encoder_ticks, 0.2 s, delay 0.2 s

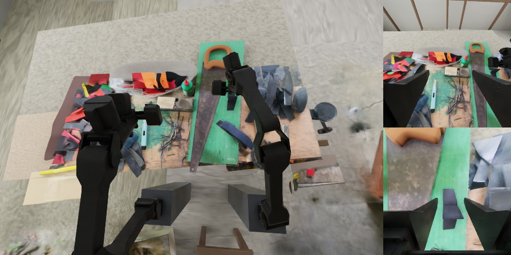R joints 16 137 121 -57 7 18, 520 -104 50, 31 -3 -95, -5 -100 2, 53. L joints 1 70 74 -43 0 -1, 355 234 284, 78 1 -63, 3 -100 2, 85. Camera 144 0 778, 26 11 -96, 4 -99 -10
2228,3609,3426,1400,2125,2249,53,2058,2841,2892,1555,2048,2032,85

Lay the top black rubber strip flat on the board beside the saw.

2228,3609,3403,1426,2125,2249,53,2058,2841,2892,1555,2048,2032,85
